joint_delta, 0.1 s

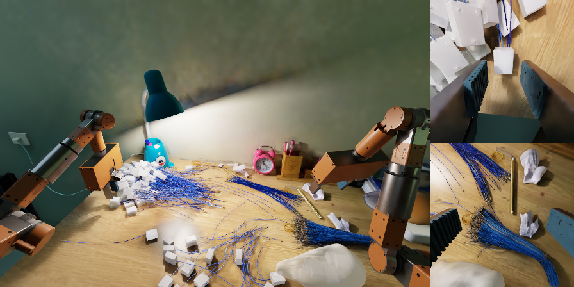R joints 157 -82 -83 -92 7 139 -15, 548 -347 158, 37 7 -93, 18 -98 -1, 88. L joints -151 -80 122 -65 -37 115 67, 632 378 69, 0 0 -100, -100 6 0, 33. Torso joints 0. Base. Camera 51 3 574, 88 0 -47, 0 -100 0

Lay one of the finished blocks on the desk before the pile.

L502499499501502500501499 B500500500
